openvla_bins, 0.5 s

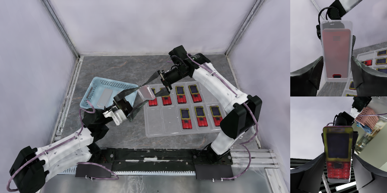R 17 -28 631, -86 46 25, 49 86 11, 55. L -14 -6 603, 85 -46 -25, 51 85 15, 60. Camera 857, -3 -50 -87

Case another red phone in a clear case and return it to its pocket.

133 125 130 129 129 128 113 126 129 124 128 128 128 127
